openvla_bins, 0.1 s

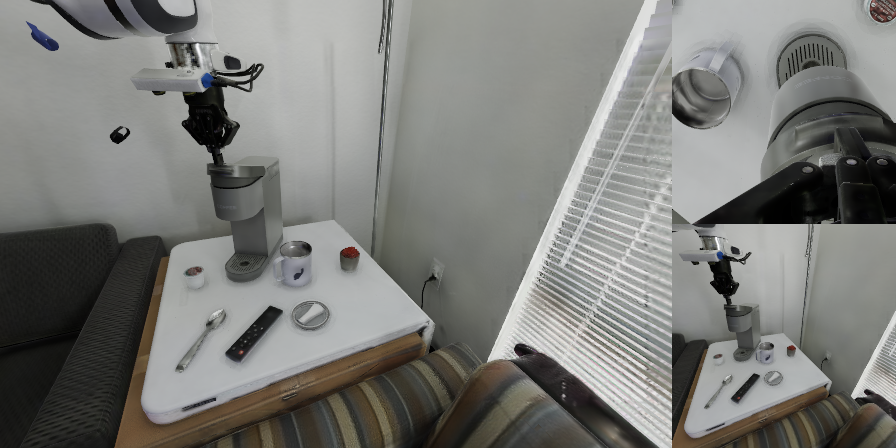R -264 -145 607, 0 86 51, -96 -14 23, 0. Camera 500, 3 -89 -45

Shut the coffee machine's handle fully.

128 129 129 128 128 128 1
